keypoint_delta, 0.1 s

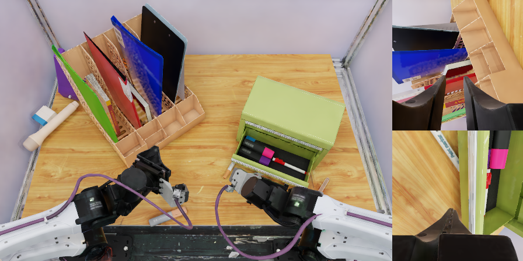R 212 888 332, -9 74 67, 39 -59 71, 0. L -113 778 388, 51 36 78, -11 93 -36, 22. Camera 972, -1 86 51, 100 1 0

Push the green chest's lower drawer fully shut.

R498502503503490512504488510 L498498499502494503500502499
